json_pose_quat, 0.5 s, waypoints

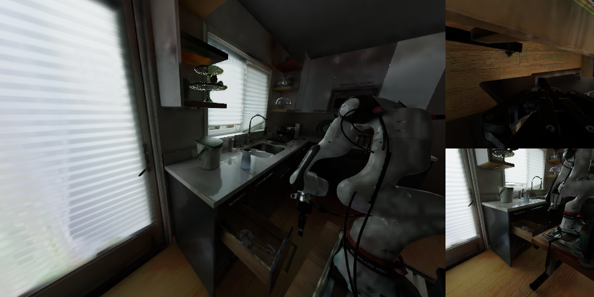R 213 -54 -171, -22 49 -84, -14 84 53, 0. Camera 63 627 469, 76 -58 -29, -60 -80 3
{"arm": {"position": [0.213, -0.054, -0.171], "rotation": [0.089, 0.097, -0.955, -0.267], "gripper": 0.000}}

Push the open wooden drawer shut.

{"arm": {"position": [0.222, -0.056, -0.195], "rotation": [0.094, 0.088, -0.959, -0.252]}}
